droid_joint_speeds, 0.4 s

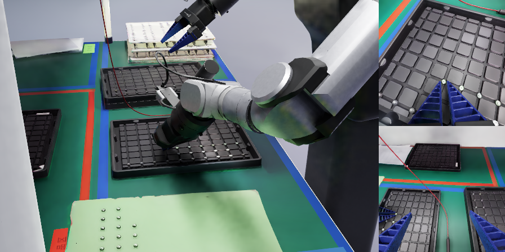R joints 34 -45 -33 -140 -61 50 -89, 328 -386 230, 81 11 -58, 12 -99 -2, 103. L joints -53 18 -71 -80 35 36 75, 361 -162 25, 29 -64 -71, -91 -41 0, 12. Camera 467 914 616, -14 -89 -44, -99 15 0

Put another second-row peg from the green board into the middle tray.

[0.00, 0.00, 0.00, 0.00, 0.00, 0.00, 0.00, 0.00, 0.01, 0.17, 0.05, -0.23, -0.02, 0.10, -0.06, 0.87]
